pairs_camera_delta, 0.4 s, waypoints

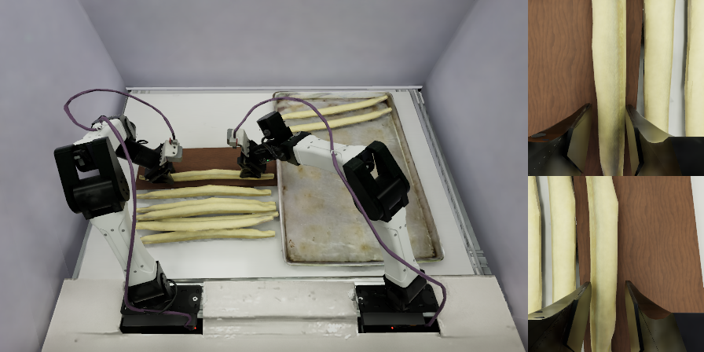R -69 -21 937, -81 26 52, 4 -87 49, 35. L -290 -3 945, 66 33 67, 10 85 -51, 35. Camera 859, 1 -50 -87

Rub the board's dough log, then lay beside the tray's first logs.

R: position x=+5 y=+5 z=+6 rotation rx=-0.9 ry=+0.8 rz=-0.5 grip=-1 | L: position x=+0 y=-2 z=+1 rotation rx=+0.2 ry=+0.2 rz=-0.9 grip=-1
